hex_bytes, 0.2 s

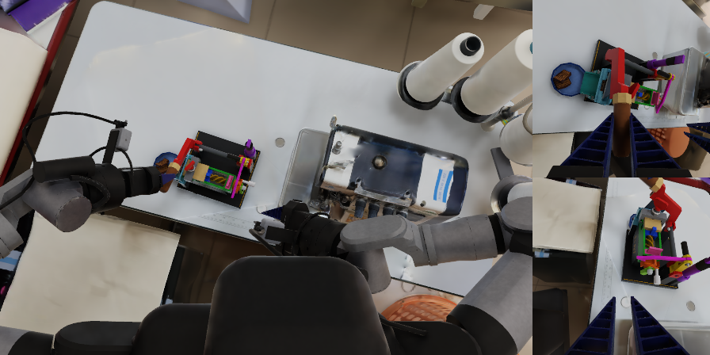R -5 1019 94, -68 67 28, 20 -20 96, 21. L -214 988 186, 52 79 33, 85 -53 -7, 21. Camera 1159, 0 98 18, 100 0 0

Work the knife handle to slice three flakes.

800800800800800800CA675D78684375294C89DFFF
